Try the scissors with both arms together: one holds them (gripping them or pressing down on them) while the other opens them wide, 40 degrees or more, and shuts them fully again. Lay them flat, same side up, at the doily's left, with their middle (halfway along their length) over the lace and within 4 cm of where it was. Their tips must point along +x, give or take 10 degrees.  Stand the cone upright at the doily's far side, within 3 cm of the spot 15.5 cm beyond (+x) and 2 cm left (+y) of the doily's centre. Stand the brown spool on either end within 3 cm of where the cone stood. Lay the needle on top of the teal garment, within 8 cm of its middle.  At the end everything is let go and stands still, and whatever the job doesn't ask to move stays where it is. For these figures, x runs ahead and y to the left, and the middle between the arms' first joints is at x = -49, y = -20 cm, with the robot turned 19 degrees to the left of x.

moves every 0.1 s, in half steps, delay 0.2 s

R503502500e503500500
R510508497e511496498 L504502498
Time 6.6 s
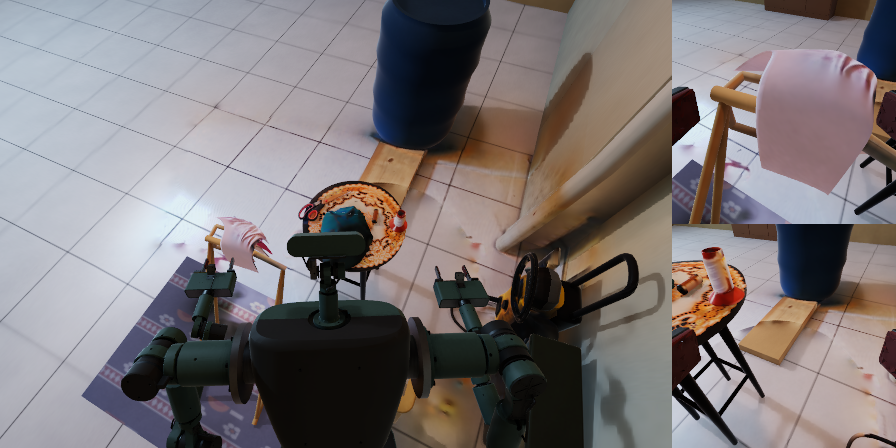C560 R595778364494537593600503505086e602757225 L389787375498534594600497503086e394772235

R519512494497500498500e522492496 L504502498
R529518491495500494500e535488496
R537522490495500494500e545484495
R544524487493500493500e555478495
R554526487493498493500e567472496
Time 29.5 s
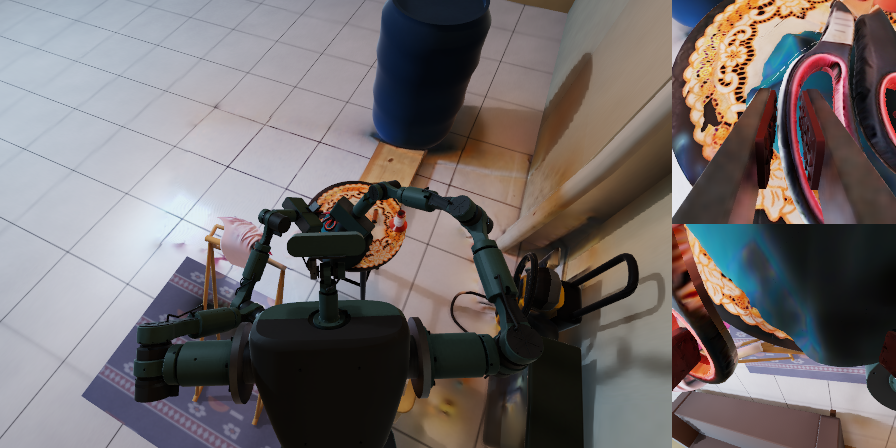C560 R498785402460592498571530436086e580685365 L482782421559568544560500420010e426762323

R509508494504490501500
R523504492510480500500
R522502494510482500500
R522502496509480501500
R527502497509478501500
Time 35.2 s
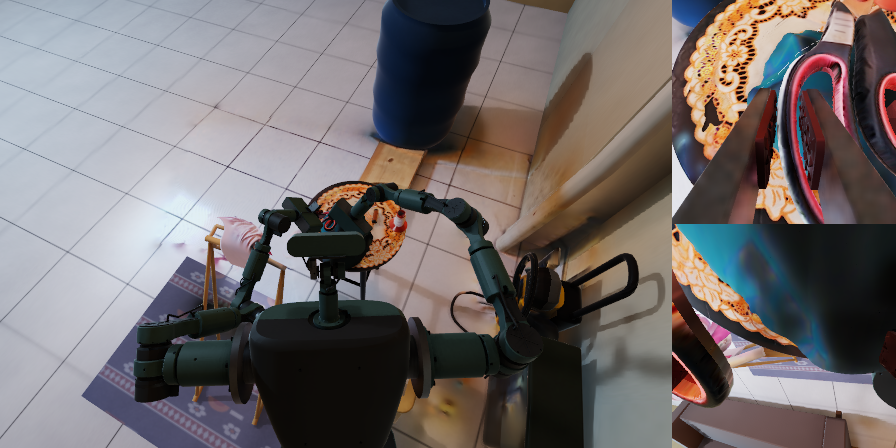C560 R497788402460592498569529433086e577688365 L482782421558568544560500420010e426762323

hold
hold
hold
R507492500502496501500
R517484497503490500500
R513486499503492500500
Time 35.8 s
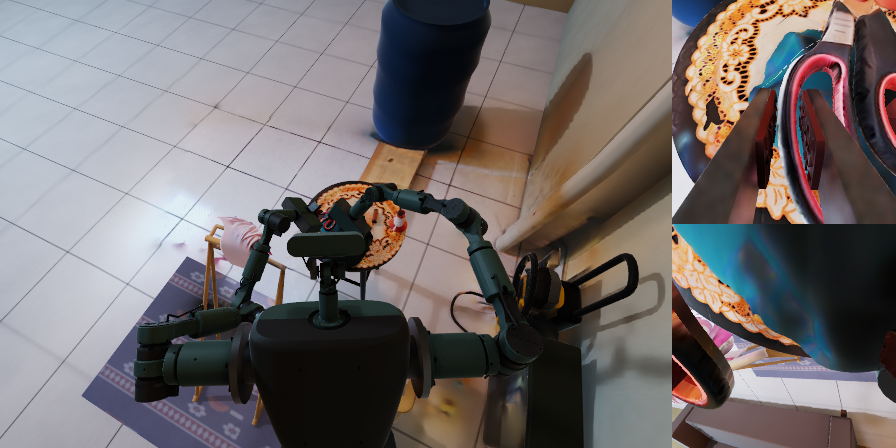C560 R496788402460592498567528431086e577687365 L482782421558568544560500420010e426762323

R510484500
R510478500
R512474501
R512474501
R512472501
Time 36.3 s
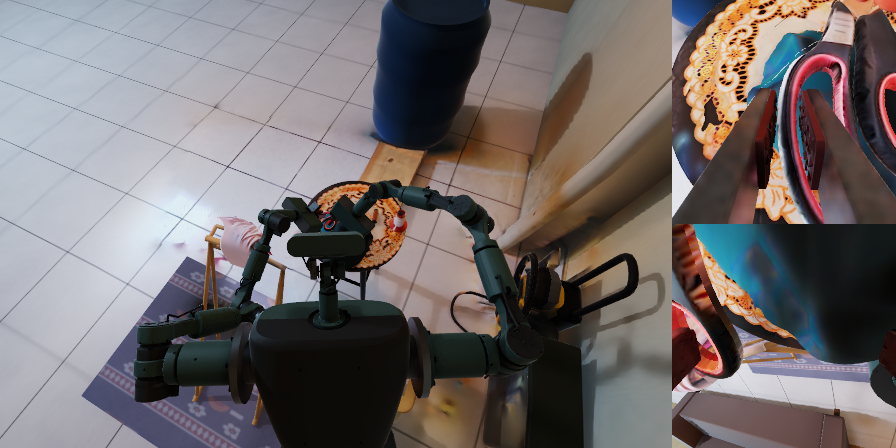C560 R499783402460591498570529435086e580684365 L482782421559568544560500420010e426762323

R507482500 Le513498495
R509484504503498500500 L494500501500494500491e519500487
R511480508506494499500 L490502503501486498491
R515476510507494497500 L488504503500484500491
R514476508507494497500 L489506502500486500491
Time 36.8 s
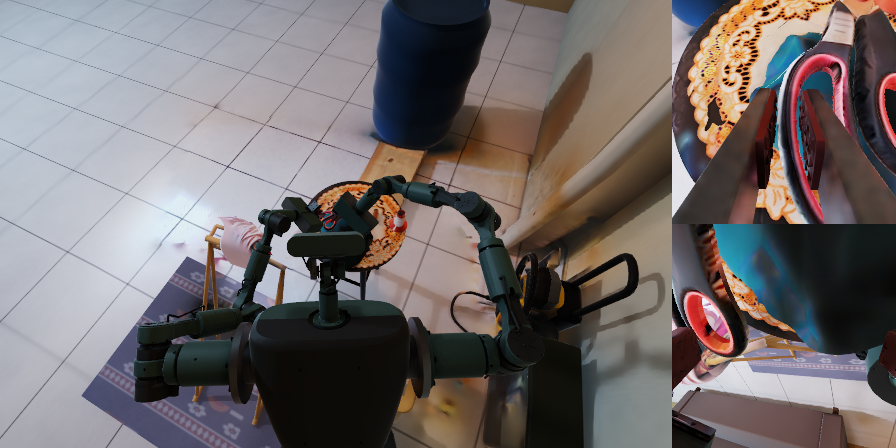C560 R502777403460592499570530436086e583679365 L482781422557568546563500422010e428762322

R513476509506494499500 L489504502500486500491
R514482515510488497500 L485504504500480500491
R515488520515482496500 L481506506500476500491
R514490525516482494500 L480508503500476500491
R510494514510490497500 L489506502500486500491
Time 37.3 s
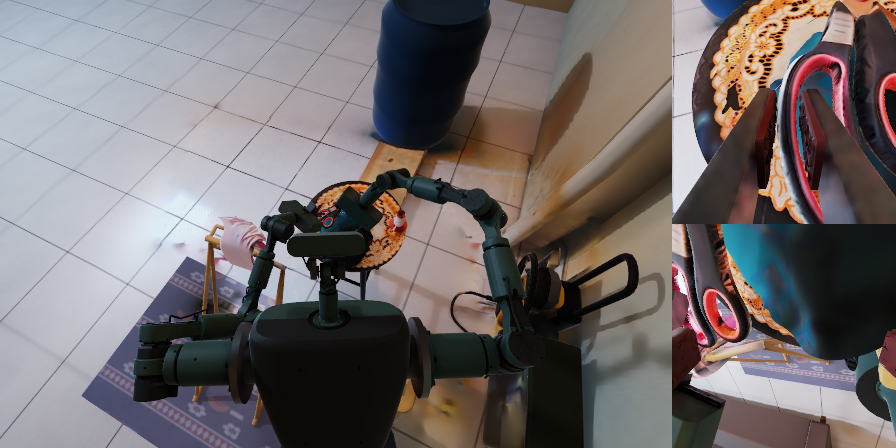C560 R505772406462592502576533445086e585675364 L478782423549567555575500433010e432764317

R508496516510490497500 L488504503499484502491
R512496521515484496500 L481506506499476502491
R513494524518482496500 L479504505500476500491
R513496524516482494500 L479508502500474500491
R514498525516480494500 L479508505500472500491e537490472
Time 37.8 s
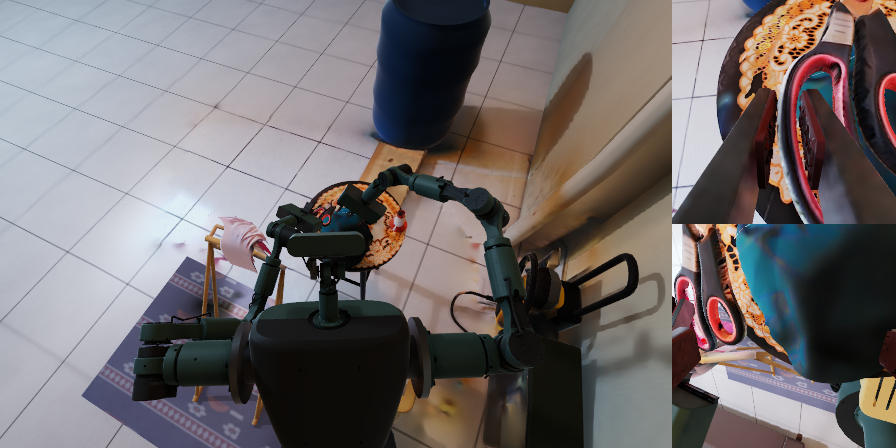C560 R508770411464593509584536460086e586673363 L474783424537567564586500449010e437764311

R514498522516482494500 L482508504499476502491
R514500522518482496500 L480508503499476502491
R513500524518480496500 L478510504500474500491
R514502525515484496500 L479510505500474500491
R512504521515484496500 L480516503499476502491
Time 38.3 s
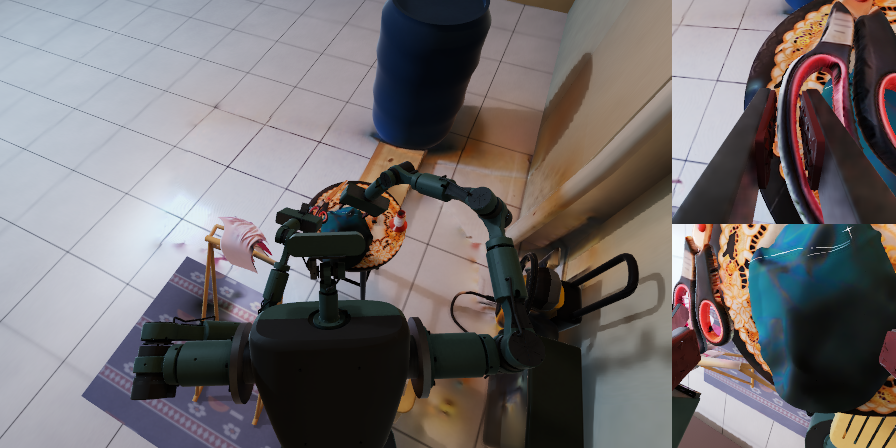C560 R511769417466592518591537482086e587673363 L469785425521567571596500471010e444762306

R512506521515484496500 L482520504499478502491e498504496
R512506521515484496500 L480524503500480503491e494506498
R510504514510488497500 L483518503500486503491
R509504511507492497500 L492520501500492500491
R508504513510490497500 L496526499
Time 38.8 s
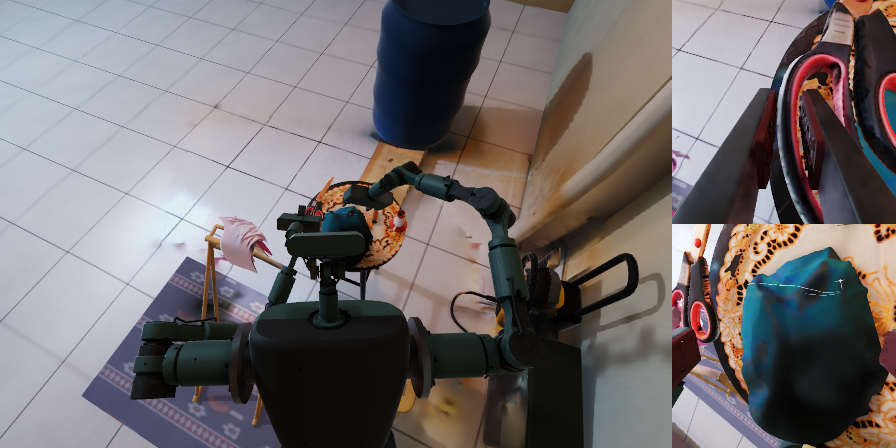C560 R514770423466591525594535500086e589673364 L464790426506567574600500491010e446762304

R508504513510490497500 L496530499499496502491
R506504512510490497500 L496532499e484512501
R508504513510490497500 L497528500e482512502
R506502509507492497500 L496522499
R506504512510490497500 L498522499
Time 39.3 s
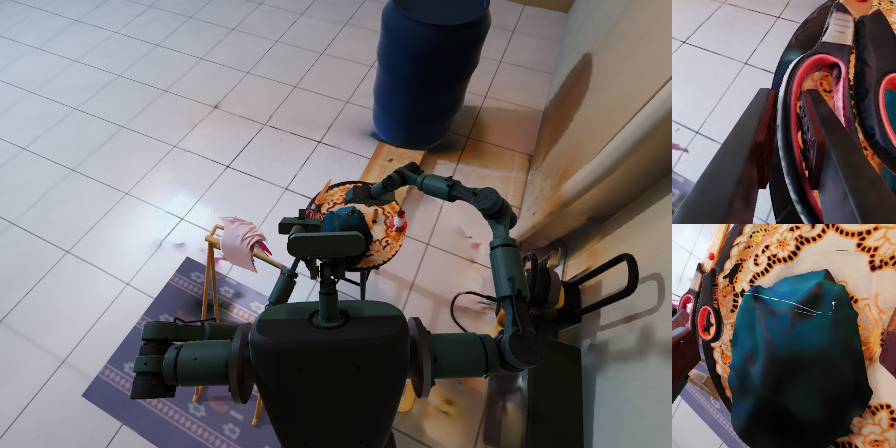C560 R516771427466589530594532512086e591674364 L464796427503567574600500495010e444763304

R509506519512486497500 L498528499
R512506521512484497500 L498530499
R510504514511488498500 L498524499
R510506517514486498500 L498520499
R514506522516482494500 L496520499
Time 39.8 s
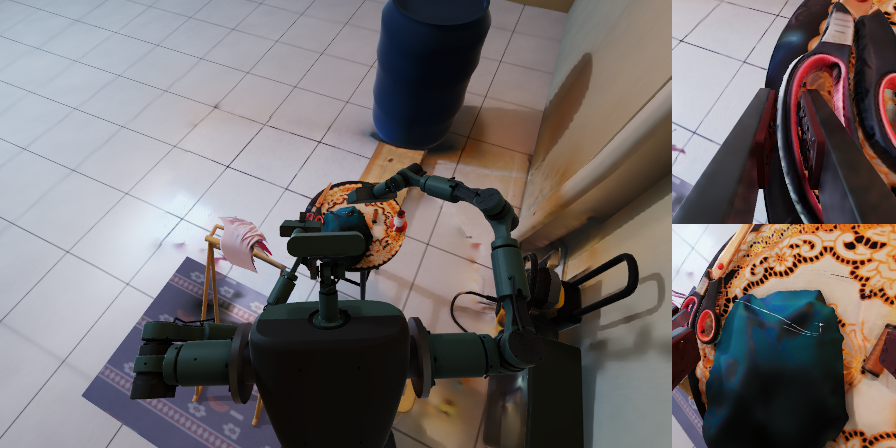C560 R518772431464587534593528525086e593676365 L464802427504567574600500495010e442765304

R514508522516482494500 L497520500
R512506521515484496500 L498512499
R512506521512486497500 L498504499
R512506518512486497500 L497502498
R510506514512488497500
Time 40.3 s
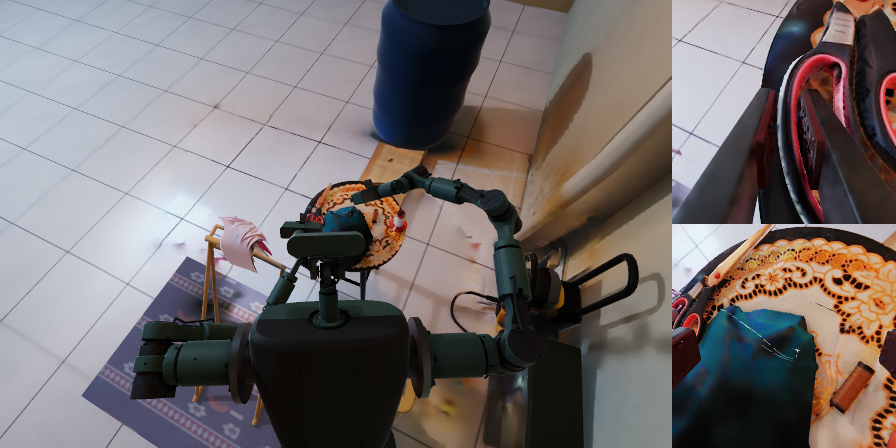C560 R521773436462583541588520543086e597679365 L464805428504566575600499496010e441766304

R508504513510490497500 L498504499
R506504512510490497500
R506504512508490499500
R506504512508490499500
R506504509507492497500
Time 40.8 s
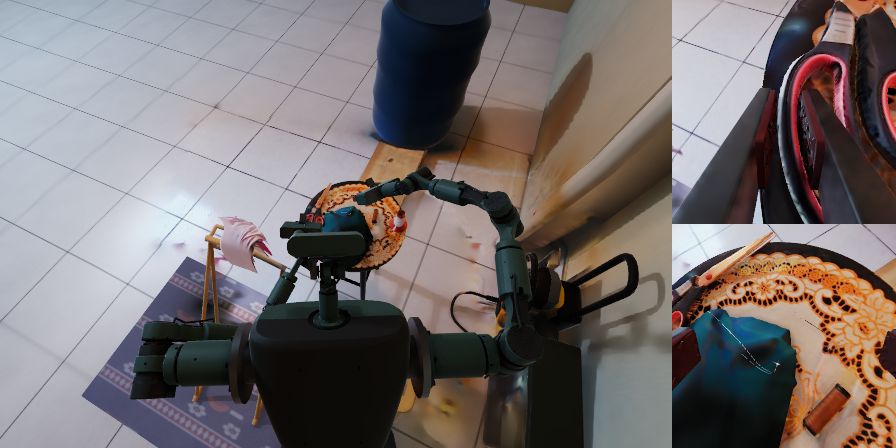C560 R523774440459580545583512554086e600683366 L464805427504566575600499496010e441766304

R506504509507494497500
R504502508504496498500
R504502505503496500500
R504502505506494499500
R505504506506494499500
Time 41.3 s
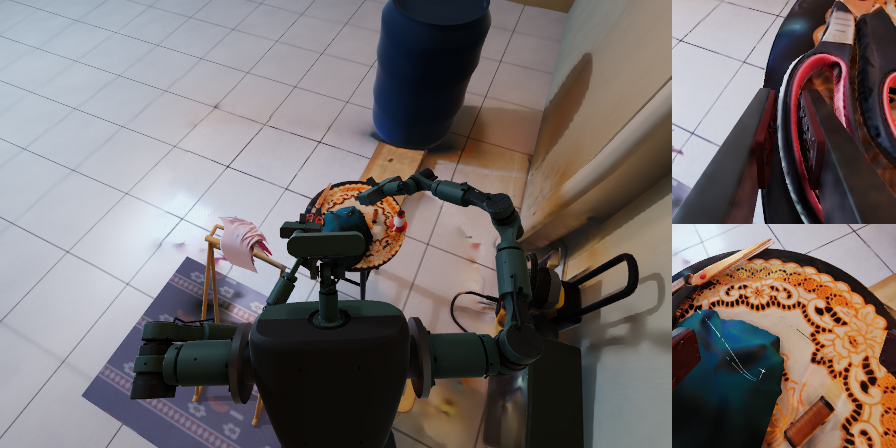C560 R524775442458578546580508560086e602685366 L464805427504566575600500495010e441765303

R504504508506494499500
R504502508504494498500
R504502508504494498500
R505504506506494499500
R505504506506494499500e500500500
